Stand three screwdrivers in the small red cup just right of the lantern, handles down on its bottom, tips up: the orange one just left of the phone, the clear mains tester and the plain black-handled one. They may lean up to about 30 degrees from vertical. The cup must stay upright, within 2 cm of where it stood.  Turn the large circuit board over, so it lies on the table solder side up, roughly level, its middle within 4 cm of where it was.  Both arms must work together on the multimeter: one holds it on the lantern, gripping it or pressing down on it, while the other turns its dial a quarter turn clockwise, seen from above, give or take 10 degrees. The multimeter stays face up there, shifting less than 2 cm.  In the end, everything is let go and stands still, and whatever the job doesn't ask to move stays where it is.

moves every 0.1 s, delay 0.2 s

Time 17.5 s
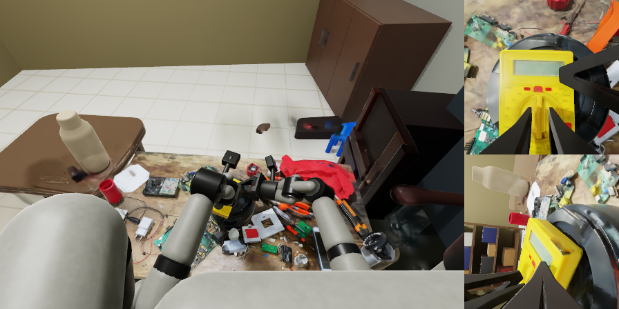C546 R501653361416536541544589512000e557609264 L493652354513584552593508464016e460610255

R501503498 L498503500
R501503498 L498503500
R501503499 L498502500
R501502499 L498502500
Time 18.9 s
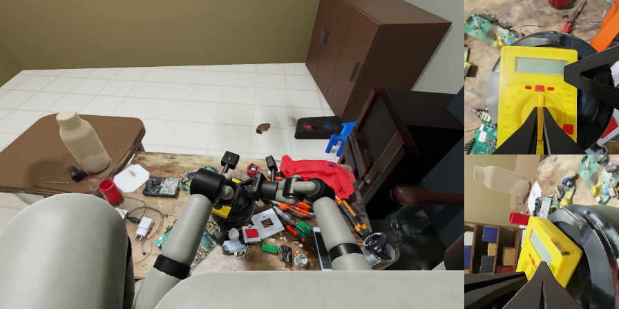C546 R501653361415535540543589514000e558609264 L493653354513585551593507464005e459609256

R501502499 L501500499499517501496
R501502499 L501500498499519502496
R501503499 L501500498499520502496
R501503499 L501500498498520501496
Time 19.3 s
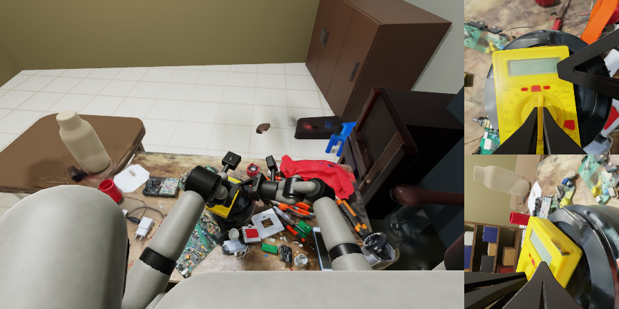C546 R501653361415535540543589514000e558609264 L493653354521585547585508448005e451605259

R501502499 L501500498498520501496
R501502499 L501500498498520501496
R501502499 L501500498499520501496
R501502499 L501499498499520501496
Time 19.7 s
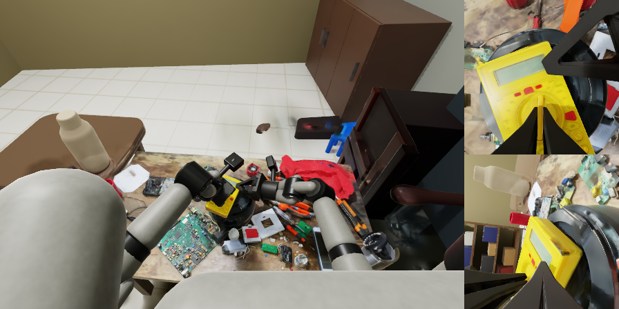C546 R501653361415535540543589514000e558609264 L493653354531587539568508427005e438596265

R501502499 L501499499499520501496
R501502499 L501499499499520502496
R500502499 L501499498499520502496
R500502498 L501499498499520501496
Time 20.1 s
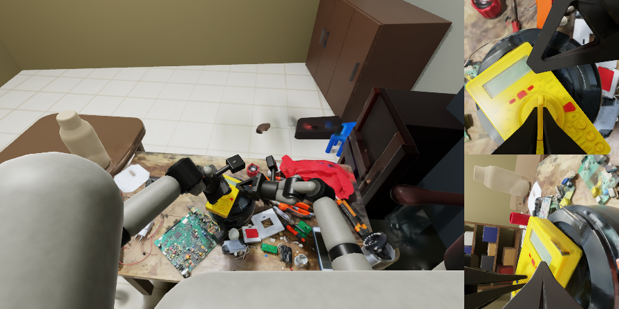C546 R501653361415535540543589514000e558609264 L493653353539588529549507413005e431588270

R501502499 L501499498499520501496
R501502499 L501499498499519501496
R501502499 L502499498499519501496
R500502498 L501499498499520501496
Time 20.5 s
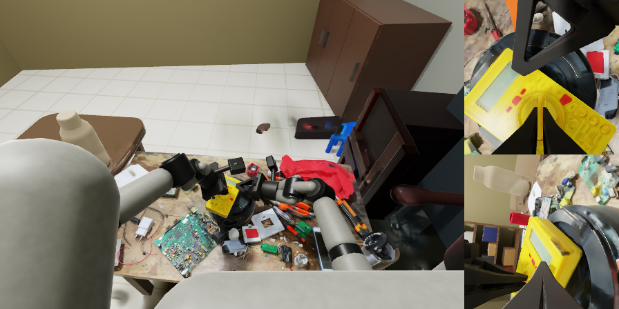C546 R501653361415535540543589514000e558609264 L493653353544589515520506402005e428580275

R500502499 L501500497498520502496
R501502499 L500500497498519502496
R501502499 L501500497498519502496
R501502499 L501500498499520502496
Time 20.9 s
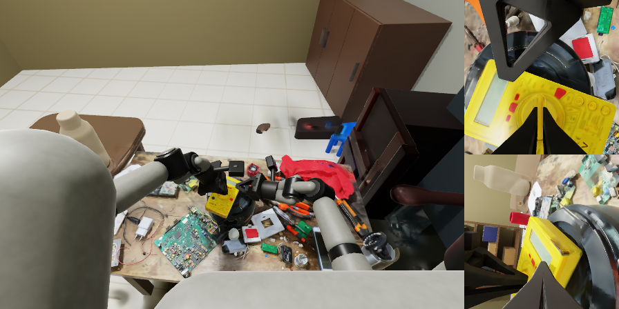C546 R501653360415535540543589514000e558609264 L493653353545589501493505400005e429576279

R501502499 L500501497498518502496
R501502499 L500500497498516501496
R501502499 L500500498499509501496
R501502499 L500499499500503501496
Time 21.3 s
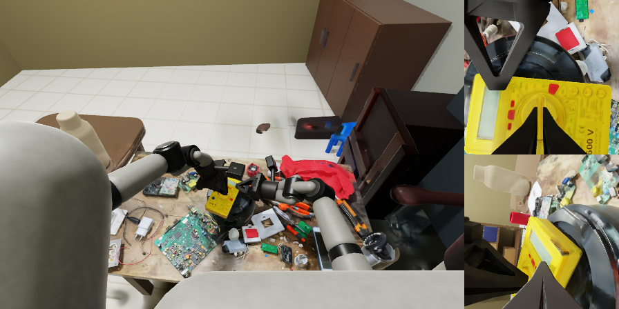C546 R501653360415535540543589514000e558609264 L493653352542590489468503405005e431575283

R501502499
R501502499
R501502499
R501502499
L501500498
R501502499 L501501498
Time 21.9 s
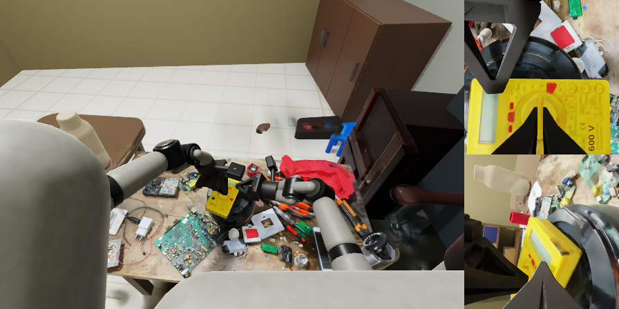C546 R501653360415535540543589514000e558609264 L493653352541590486463503407005e432575284

R501502499
R501502499
R501502499
R501502499 L501500499499501500514
R501502499 L501500499499501500512
R501502499 L500500500500500500510
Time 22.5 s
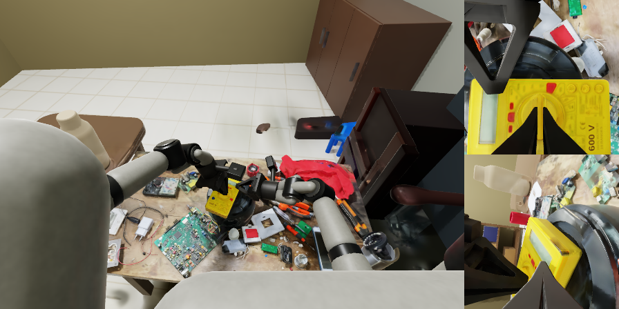C546 R501653360415535540543589514000e558609264 L493653352540590486463503407006e432574284

R501502499 L501500503
L501499503
R500502499 L501500502
R502489499 L501489502
R503476499 L502477501
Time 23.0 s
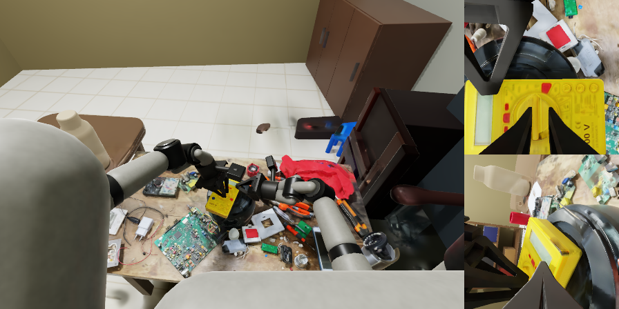C546 R501653360415535540543589514000e558609264 L493653351540591485462501408015e432574284

R516478499501501494500 L498472500501497498500
R525482501503501490500 L491473501501494498500
R525489501503501490500 L489481500501494498500
R527495499502501490500 L487491501502491497500
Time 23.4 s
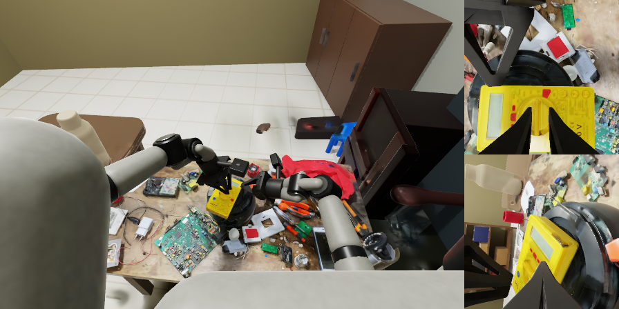C546 R506650359420543541552585512000e558610261 L495646350542590485463502407016e429572283

R528495497502501488500 L486499500503488496500
R527494500503501489500 L486504497501490497500
R526495500503500489500 L486505495501490497500
R529496499502500488500 L486501499503488495500
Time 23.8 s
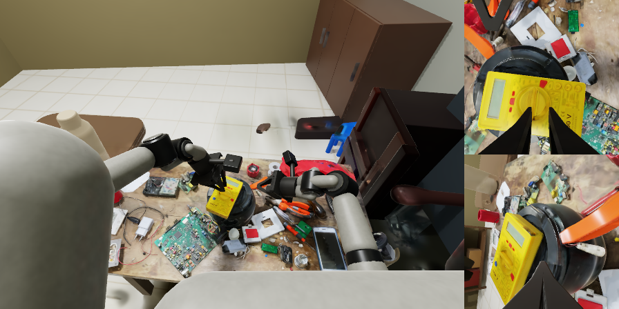C546 R519650358430556544566574512000e562611259 L491643348547588492474505404016e424569278

R527495500502501490500 L486501499502490496500
R526495500502501489500 L484505497501490497525
R528497498502500487500 L487503498502488496525
R525495500503500489500 L487502499502490497514
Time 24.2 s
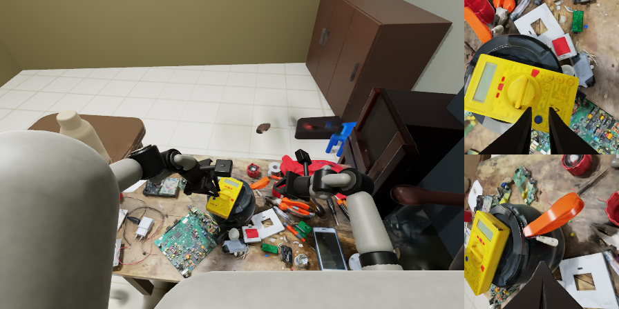C546 R532651357441567546578561511000e566610257 L487644346552585500487508401021e420569273

R526496500502501489500 L485504497501490497500
R528496499502501488500 L485502498502488495500
R525496500502500490500 L486502498502490496500
R526496500502500489500 L485504496502490497500
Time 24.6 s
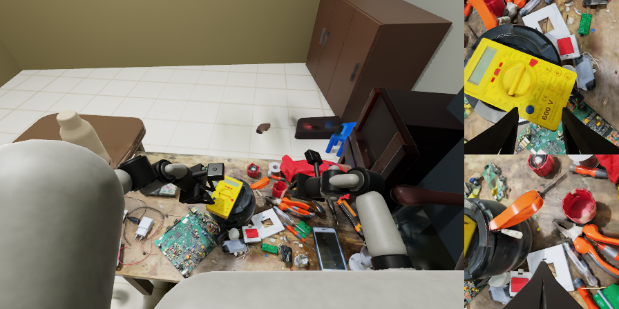C546 R544653356456576547589545510000e571610255 L484646344557582508501510400040e417568268

R529496499502501487500 L487502498502489496500
R525495500503500489500 L487502498502490497500
R524499499502500489528 L486503497502490497500
R527501499502501487528 L486501497503488495500
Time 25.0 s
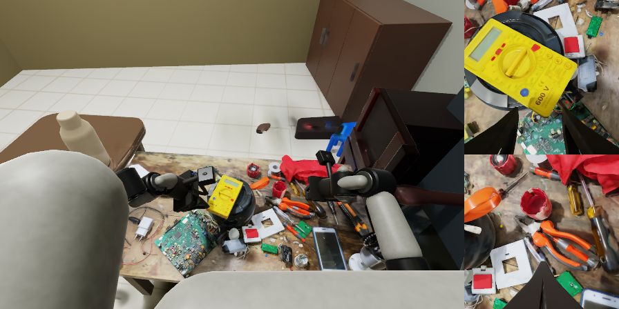C546 R557654355472582549596527509000e576609253 L479648342559579518515510402040e414566263

R520499502503500490521 L487502498502491496500
R517505501503500489500 L485504496502490497500
R519512500503500486500e495503494 L484502498503487495500
R510511499502500491500e490505495 L486502498502491497500
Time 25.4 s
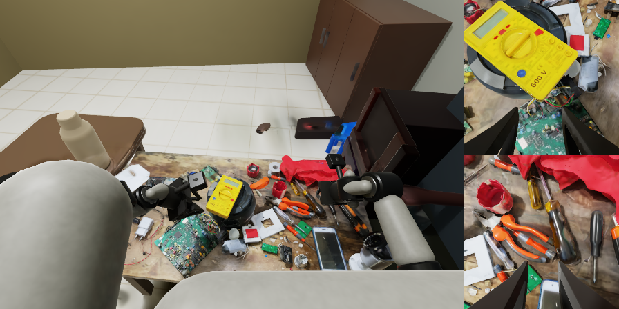C546 R568656353487586550599511507026e580607251 L475649340560576525527511404040e412565260

R504516499501500493500 L487503497501491497500
R505520502503500489500 L486500499503488496500
R505516501502500491500 L486501499502491497500
R504514500502500493500e486505498 L486503496501491497500
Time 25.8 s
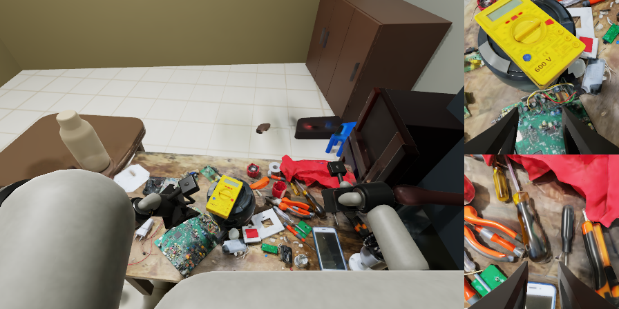C546 R577663352506585552599489505026e578608248 L471651338560571537543511410040e410564256

R505513503502500491500e482506499 L484501499503488496500
R497513502501500496500 L485503499502490498500
R492511506 L487504497501491497500
R494507512502499503500 L487501499502491497500
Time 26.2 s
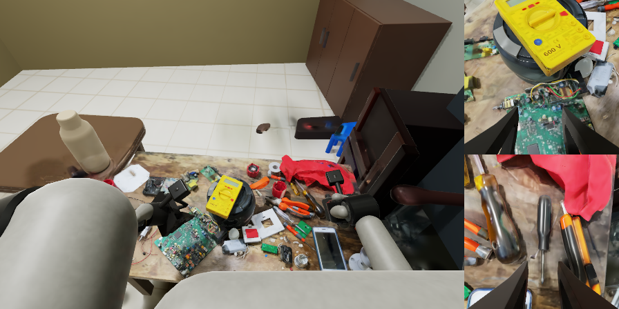C546 R583671351521583552596473504026e575610247 L467652336558567546555510417040e409562254

R495507513502499503500e487503508 L484503498502491498500
R493498514503499503500e486503506 L488502500502494499500
R492497512503500503500 L491500501501495499500
R492500511502499503500 L492499502501496499500
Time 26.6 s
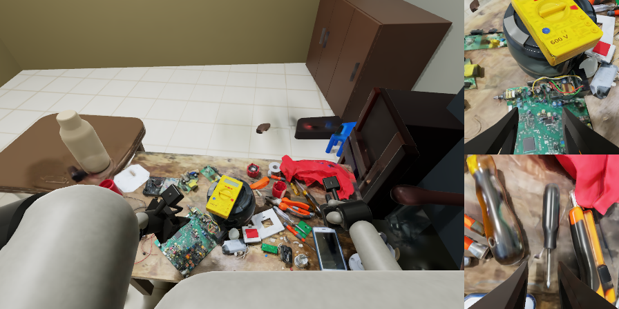C546 R584677350522583551596472505026e573610248 L464653334556564552563508422040e409562252

R494502511501499503500 L492500502501496500500
R494499513502499503500 L491501501501496500500
R494497515503499503500 L491500501501495499500
R495498513503499502500e491501507 L491500501501496499500
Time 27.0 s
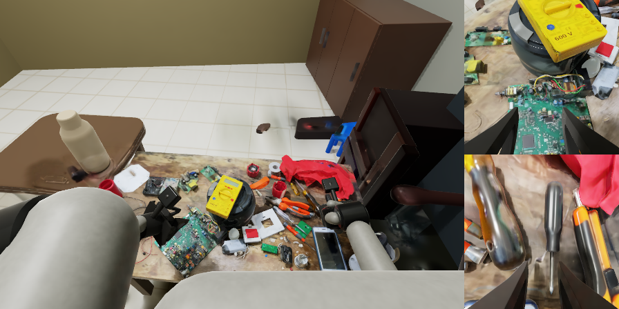C546 R584680351522583551596473504026e570611250 L463653334555563555566507425040e409562252

R495497511502500502500e491501505 L493500502501497500500
R492495510502500503500 L494500503
R491495508502499504500 L495499503
R492494508502499503500 L495499503
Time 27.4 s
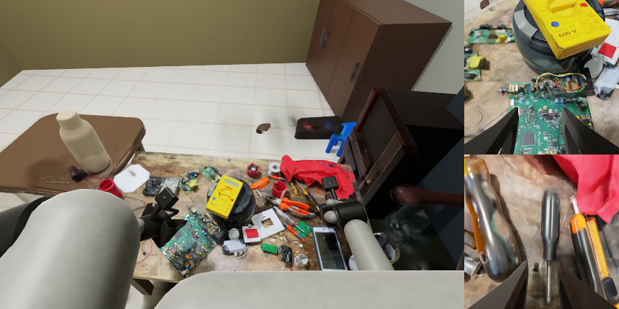C546 R585680353523582552596471504026e569611251 L462654333554562557569507428040e408562251

R492494508502499503500 L495499503
R492494508502499503500 L496499502
R494495507502499503500 L497499502
R496495506 L498499502
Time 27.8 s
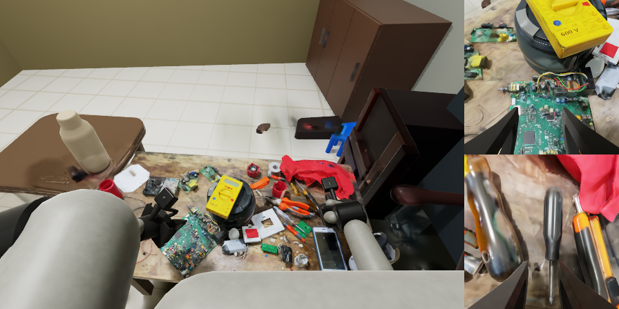C546 R584681353522583552596472504026e568611251 L461654333554562558569507428040e408562251

R498497503
hold
hold
hold
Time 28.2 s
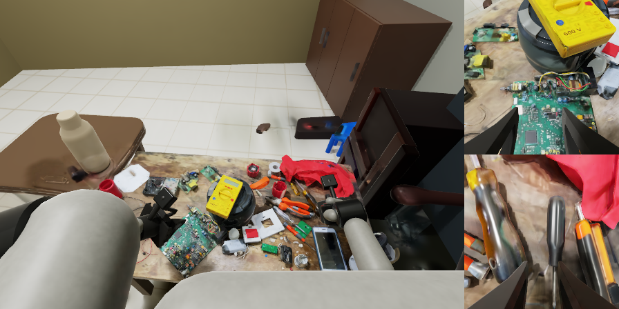C546 R583680355520582553597474504026e568611252 L460654334553562558570507429040e408562251

R507503500500502500500
R514506499
R513506498
R509508499499502500500
R507510501
R507508502
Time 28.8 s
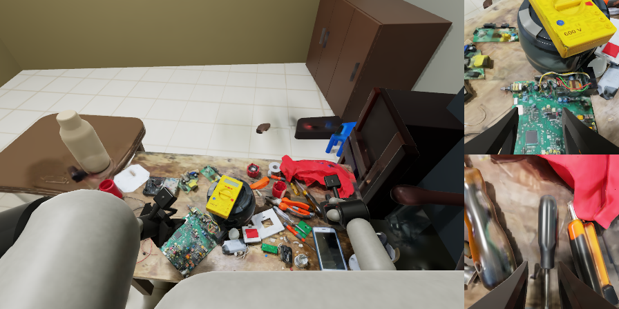C546 R586681355520582553597475502026e569611252 L460654334553562558570507429040e408562251

R504506503
R503506503
R503507502
R503506502
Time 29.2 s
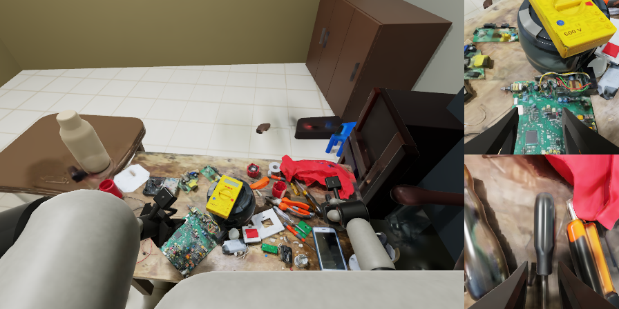C546 R587684356521582553597475501026e568611254 L460654334553562558570507429040e408562251

R503506502
R504506503
R504504501500500499473e494500503
R503501500500500499473e495501501
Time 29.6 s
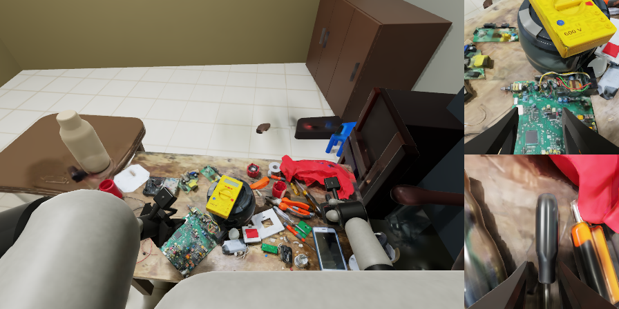C546 R587686357520582553597476501026e568610257 L460654334553562558570507429040e408562251

R502501498500501499485
R501502498499500499485
R501502498499500499485
R502501497
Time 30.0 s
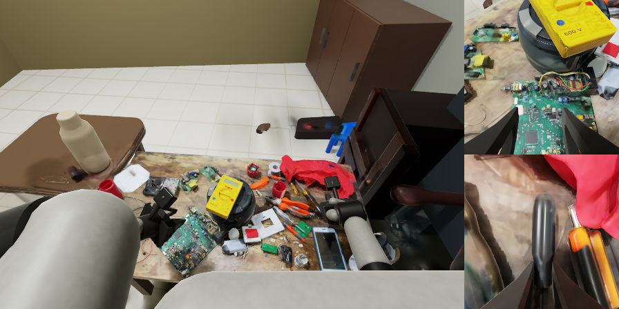C546 R588686358520582553597475501016e567610258 L460654334553562558570507429040e408562251

R502502497
R501501498
hold
R501484499
R501468499
R487457503502496497490
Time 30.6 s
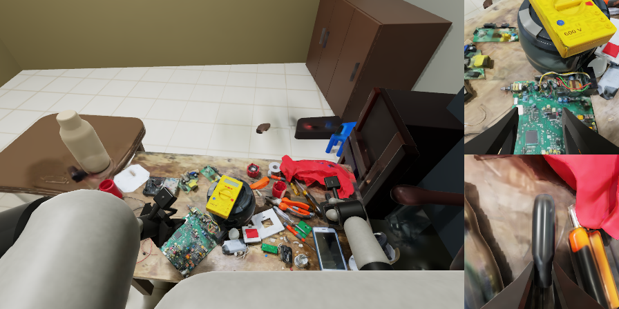C546 R588686358521582553597475501015e567610257 L460654334553562558570507429040e408562251

R472458502503491495490
R464471500503489493490
R469484496502490491490
R473489497502491491490
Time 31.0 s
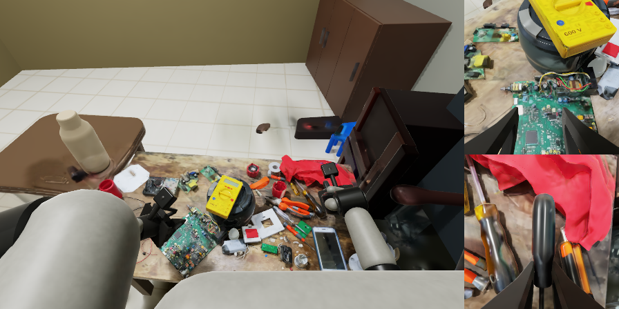C546 R581668361521579558595470508016e569611253 L460654334553562558570507429040e408562251

R471485500503491492490
R471483502503490491490
R471484502503490491490
R472483502503491491490e497500499
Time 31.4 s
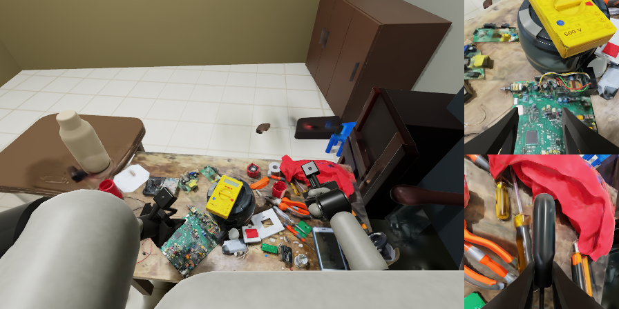C546 R570664360522575563590459518016e570610251 L460654334553562558570507429040e408562251

R473479505504491491490e496500501
R469482504504490493490
R466484503503490493490
R471481504504490491490
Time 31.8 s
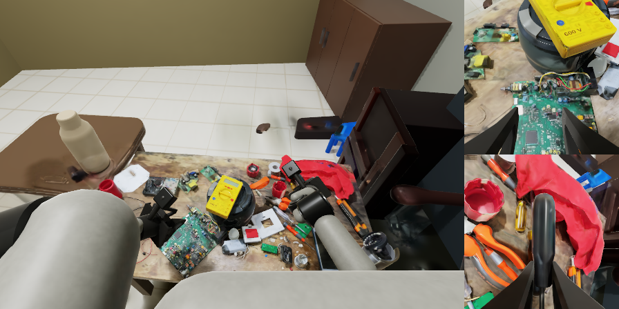C546 R557657360521568570579446529016e571610251 L460654334553562558570507429040e408562251

R472480506504490492490
R474482504503491492490
R477484504503492492490e497498508
R483488504503494494490e495500504
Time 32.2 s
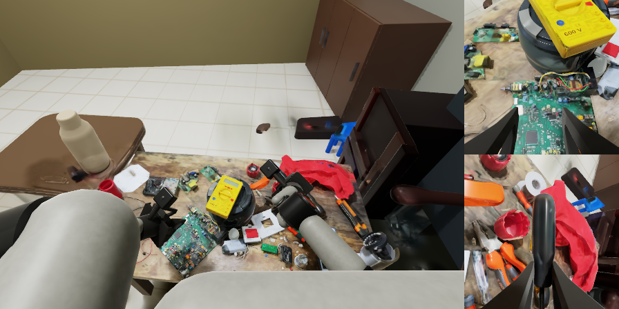C546 R543651361517563575569438537015e572608254 L460654334553562558570507429040e408562251

R492496501498490487490
R496501499495483478490
R504498503494476468490
R510496505494473462490
